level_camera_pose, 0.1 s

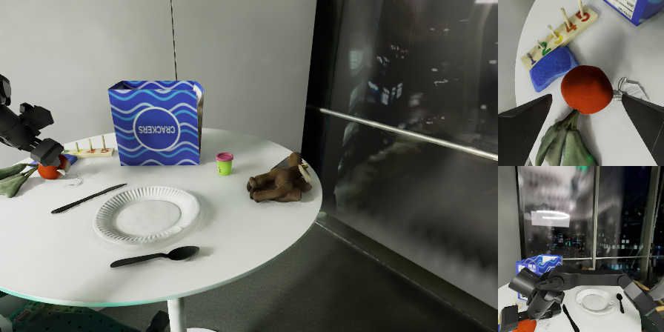R -529 328 746, 5 80 59, 89 23 -39, 86. Camera 401, 1 41 91, 100 -3 0
R368582436505580559589523461086

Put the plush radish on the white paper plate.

R368584438505580559589524460086
